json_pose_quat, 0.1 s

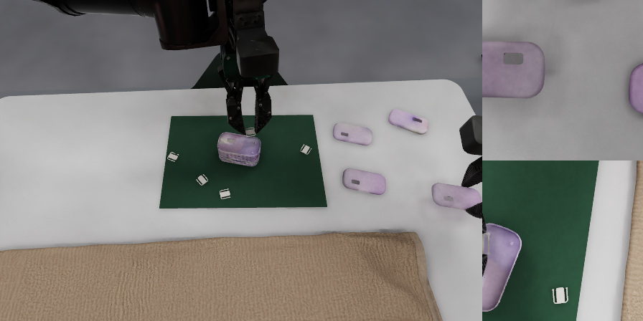R 399 4 94, 32 5 -94, 13 -99 -1, 19. L 539 418 38, 0 0 -100, -97 24 0, 47. Camera 715 -23 559, -47 1 -88, 4 100 -1
{"right": {"position": [0.399, 0.004, 0.094], "rotation": [0.015, -0.984, -0.061, -0.165], "gripper": 0.019}, "left": {"position": [0.539, 0.418, 0.038], "rotation": [0.000, -0.618, 0.786, 0.000], "gripper": 0.047}}

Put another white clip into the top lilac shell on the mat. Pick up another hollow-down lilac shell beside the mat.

{"right": {"position": [0.388, -0.008, 0.091], "rotation": [0.002, -0.987, -0.015, -0.162], "gripper": 0.014}, "left": {"position": [0.539, 0.418, 0.039], "rotation": [0.000, -0.619, 0.785, 0.000], "gripper": 0.039}}
